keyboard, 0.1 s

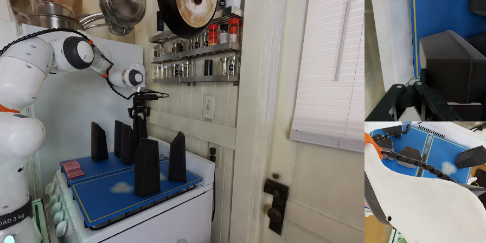R -256 214 1143, 2 100 3, -79 3 -61, 59. Camera 444, 0 17 99, 100 -3 0

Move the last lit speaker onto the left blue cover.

> f3 x40
